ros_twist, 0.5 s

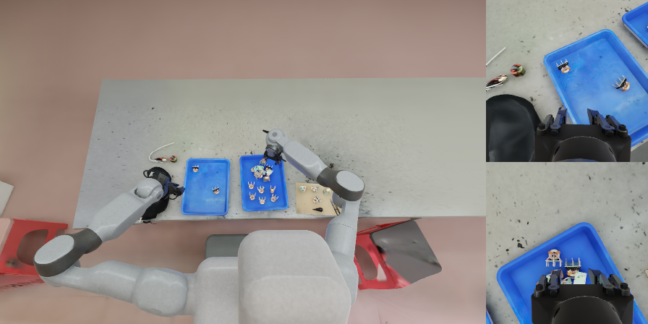R 598 -133 92, 9 -1 -100, -43 -90 -3, 49. L 444 335 137, 38 -20 -90, -48 -88 0, 39. Camera 58 30 1336, 40 -1 -92, -1 -100 0

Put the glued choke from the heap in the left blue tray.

right_twist: {linear: {x: 0.010, y: 0.001, z: -0.109}, angular: {x: 0.02, y: 0.00, z: 0.00}}
right_gripper: {position: 0.050}
left_twist: {linear: {x: 0.000, y: 0.000, z: 0.000}, angular: {x: 0.00, y: 0.00, z: 0.00}}
left_gripper: {position: 0.040}
